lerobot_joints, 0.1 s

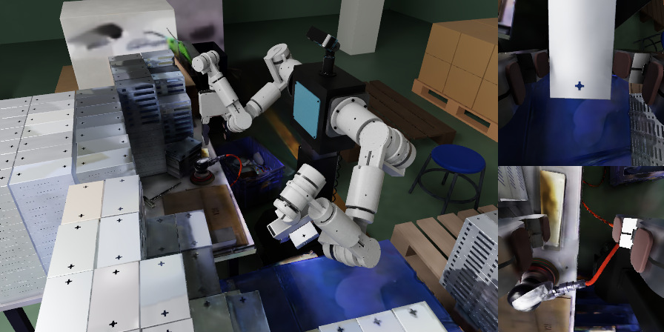R joints 153 -108 -62 -99 120 -141 -142, 359 -438 213, 1 0 -100, -100 2 -1, 101. L joints -127 -55 92 -105 -108 136 20, 278 385 295, -40 -53 -74, -89 5 45, 84. Camera 779 1245 1228, -28 -78 -56, -94 34 0
{"right_j1.pos": 153.2, "right_j2.pos": -108.2, "right_j3.pos": -62.1, "right_j4.pos": -99.2, "right_j5.pos": 120.4, "right_j6.pos": -141.3, "right_j7.pos": -141.6, "right_grip.pos": 100, "left_j1.pos": -127.1, "left_j2.pos": -54.9, "left_j3.pos": 92.0, "left_j4.pos": -105.2, "left_j5.pos": -108.3, "left_j6.pos": 135.9, "left_j7.pos": 19.8, "left_grip.pos": 83}

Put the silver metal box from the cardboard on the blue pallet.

{"right_j1.pos": 153.1, "right_j2.pos": -108.5, "right_j3.pos": -62.1, "right_j4.pos": -98.9, "right_j5.pos": 120.6, "right_j6.pos": -141.0, "right_j7.pos": -141.0, "right_grip.pos": 100, "left_j1.pos": -126.0, "left_j2.pos": -56.9, "left_j3.pos": 91.0, "left_j4.pos": -105.4, "left_j5.pos": -102.5, "left_j6.pos": 135.4, "left_j7.pos": 24.9, "left_grip.pos": 74}
